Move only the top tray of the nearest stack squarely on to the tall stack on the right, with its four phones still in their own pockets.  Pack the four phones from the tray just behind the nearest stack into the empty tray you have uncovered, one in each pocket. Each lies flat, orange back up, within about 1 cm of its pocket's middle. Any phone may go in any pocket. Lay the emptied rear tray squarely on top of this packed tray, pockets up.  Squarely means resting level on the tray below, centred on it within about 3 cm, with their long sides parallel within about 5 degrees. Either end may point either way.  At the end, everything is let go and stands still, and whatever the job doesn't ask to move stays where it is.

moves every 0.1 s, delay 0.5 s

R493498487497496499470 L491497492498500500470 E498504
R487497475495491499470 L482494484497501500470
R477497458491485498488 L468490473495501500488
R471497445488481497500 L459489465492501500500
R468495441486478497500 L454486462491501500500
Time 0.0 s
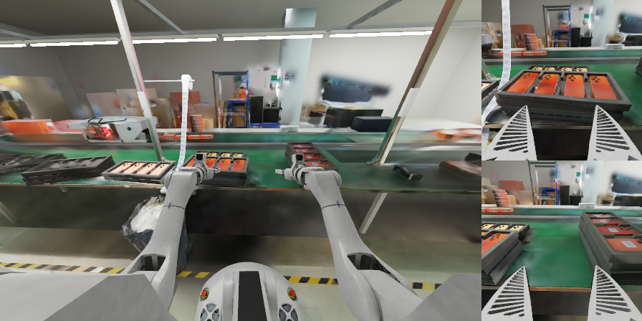C527 R568616445503545589600499497119e555593288 L450613445502543590600502497120e437592289 E500527

R469496440486478496500 L453483461492501500500
R488495467492488496500 L471488477496501500500
R481496459491487494500e575465513 L472492477495500501500
R471497445488484492500e575454517 L462490469492500501500e420450479
R461497436486482490500e564447524 L451489465491499502500e422446476
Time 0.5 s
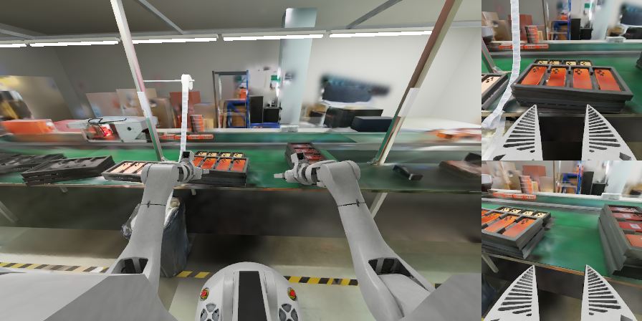C527 R555614426483557580598499522088e566594287 L437609434504552585600501495088e428591287 E500527

R455496432486482488500e550445531 L451488464492499502500e433447476
R450496433486481487500e531445539 L461490473494499502500e450457480
R446496436486481487500e512448546 L472492485497498503500e468468487
R444493447488483487500e494452550 L483497496499498503500
R442490460491485489500e480455551 L497501499
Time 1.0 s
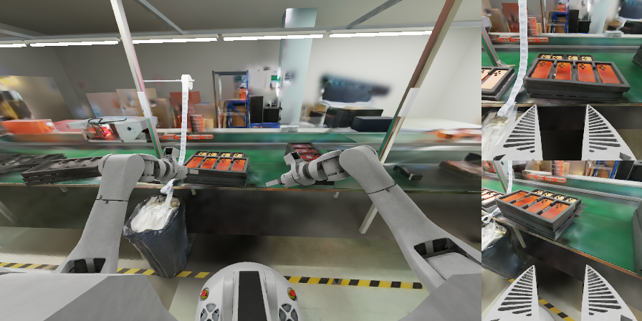C527 R540613409468568566590500544088e591585291 L426604423507557582600498492088e409583282 E500527

R440485475495487492500
R440485481496489494500 Le489485495
R437491479497486496500 Le486481494
R434493479500483497500e456475526 L493499500
R434499474500482497500e453476521
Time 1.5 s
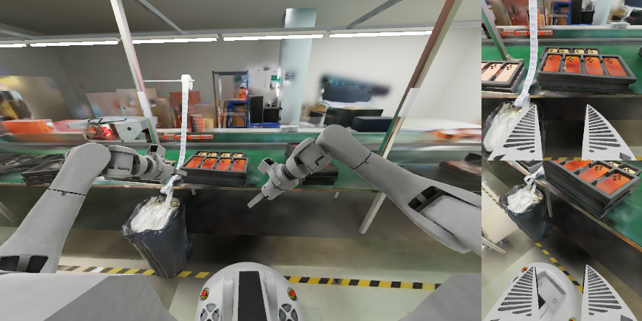C527 R513617379465586537573500568088e597567306 L415601416505562578600500493088e392569277 E500527

R434494480500483498500 L502502499e489482495
R434498478500483497500 Le486477494
R434501475499483497500 L494499500
R436499477500484497500e443469503
R439498479500486497500 L502501499e491482496
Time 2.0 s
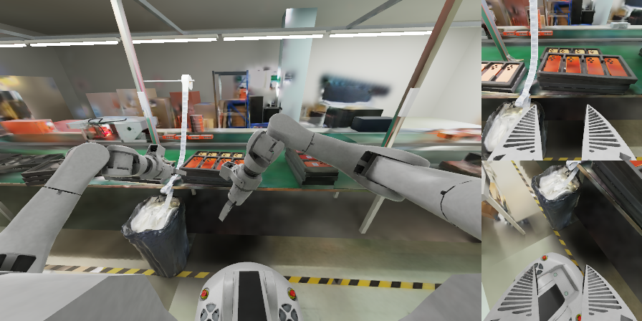C527 R479616364466592521551499586088e574553323 L415601416505563578600500494088e389565275 E500527

R451496486500490499500 Le489478495
R466497489500493499500 L495499500
R483498496501496500500e488483499
R493498500e499488502 L502502499
R498496502
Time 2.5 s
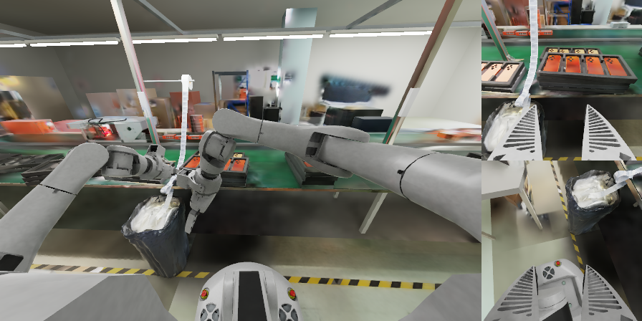C527 R450618354467594510527499596088e550543327 L415601416506563578600500493088e386561275 E500527

hold
hold
hold
B505500501
B510500501
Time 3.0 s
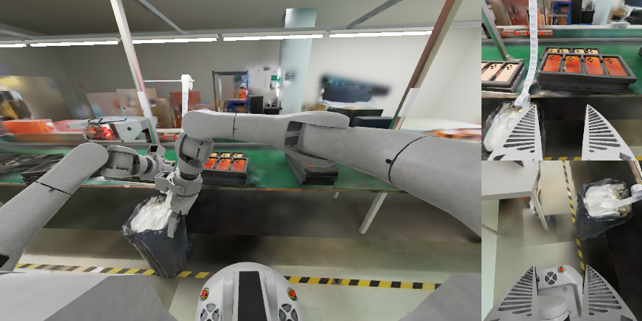C527 R439617351467594507518499598088e538535326 L415601416505563578600500493088e384557274 E500527

B515499500
B519499500
B521499500
B522498500
B522498500
B523498500
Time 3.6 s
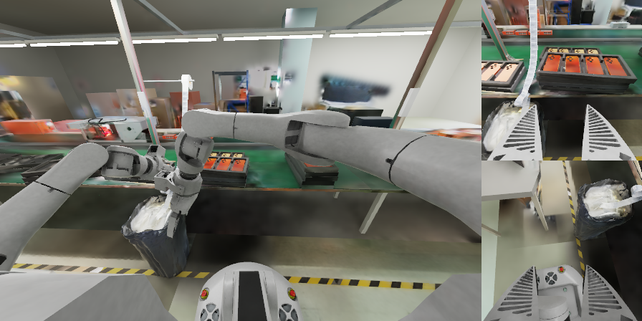C527 R439617351467594507518499598088e538535327 L415601416505563578600500493088e384556274 E500527

B523498500
B523497500
B523497500
B522497500
B522497500
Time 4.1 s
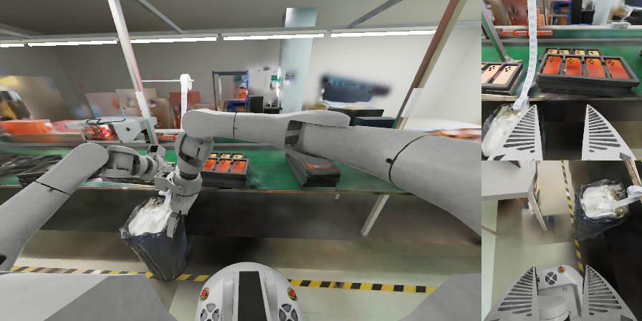C527 R438618347467594507518499598088e538536323 L414602412505563578600500493088e383557270 E500527

B522497500
B522497500
B522497500
B523497500
B523497500
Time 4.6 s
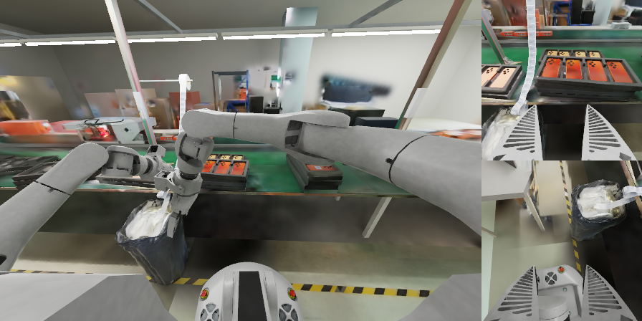C528 R437622347467594507517499598088e537540324 L412606412504563578600500494088e383561270 E500527

B523497500
B523498500
B522498500
B522498500
B522497500
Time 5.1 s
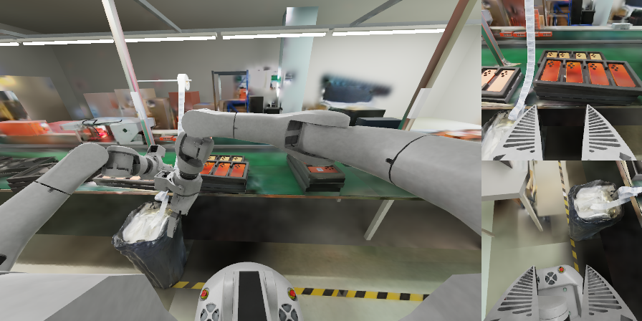C526 R438612351467594507518499598088e538530327 L414596415505563578600500494088e384551273 E500527

B522497500
B522497500
B523497500
B523497500
B523497500
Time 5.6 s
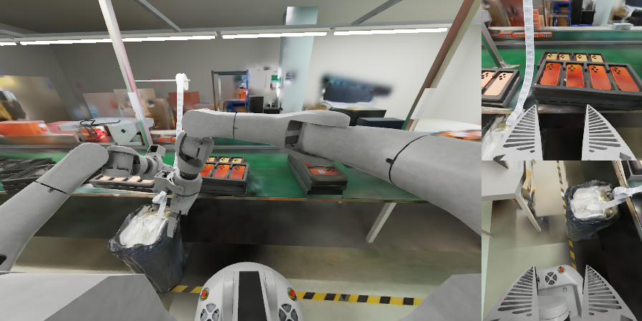C527 R440618348467594507518499598088e540536324 L416603413505563578600500494088e385557270 E500527

B523497500
B522497500
B522497500
B522497500
B522497500
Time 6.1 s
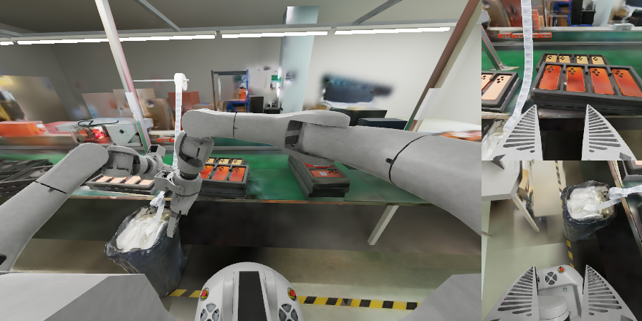C527 R438615348467594508519499598088e538534322 L415600413506563578600500492088e383555272 E500527

B522497500
B523497500
B523497500
B523497500
B523497500
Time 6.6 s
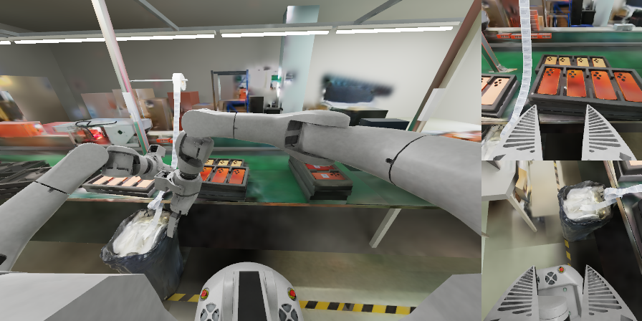C527 R441619345467594507518499598088e541537321 L417603410505563578600500494088e386558268 E500527

B522498500
B522498500
B522498500
B522497500
B522497500
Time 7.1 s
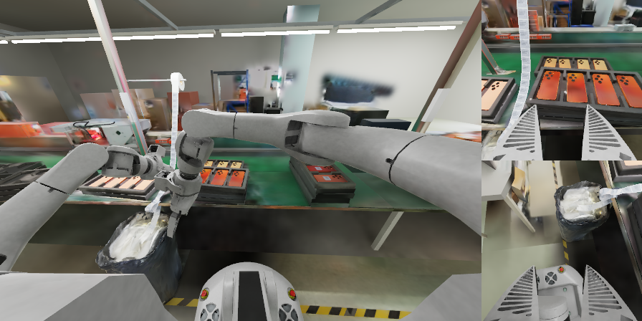C528 R439619346467594507517499599088e539537323 L414604411504563578600500495088e385558268 E500527

B523497500
B523497500
B523497500
B523497500
B522497500
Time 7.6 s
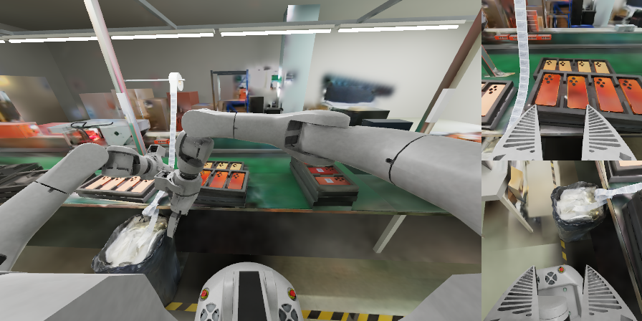C528 R442618346467594507518499598088e542536323 L417602411505563578600500494088e387557269 E500527

B522497500
B522497500
B522497501
B522497500
B523497500
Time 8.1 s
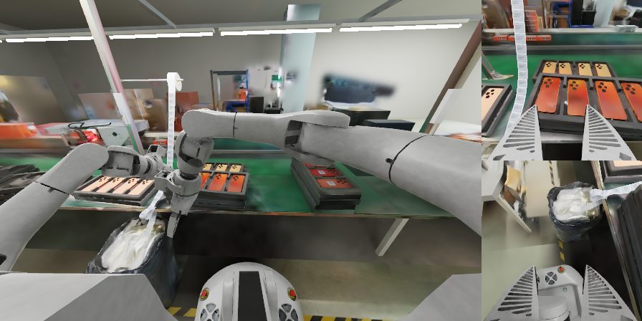C527 R443615350467594507517499599088e543533327 L418600415504563578600500495088e389554272 E500527

B523497500
B523497500
B523497500
B522498500
B522498500
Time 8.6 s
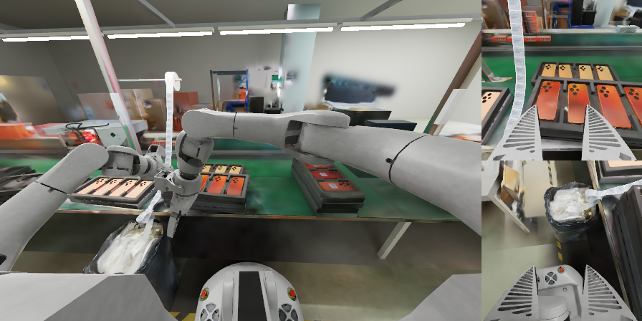C527 R436613347467594507517499598088e536531323 L412597412505563578600500494088e382552269 E500527

B522498500
B522497500
B522497500
B523497500
B523497500
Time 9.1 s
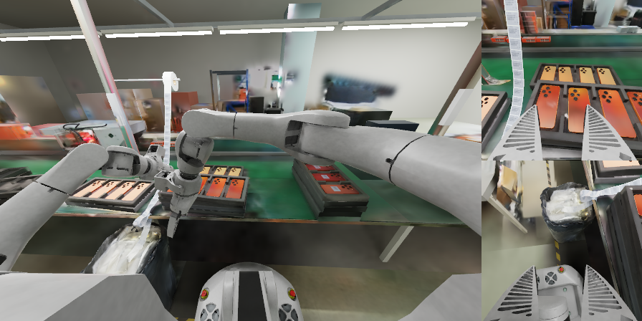C527 R439614345467594506516499599088e540532323 L414599410503563578600500496088e386553267 E500527

B523497500
B523497500
B522497500
B522497500
B522497500
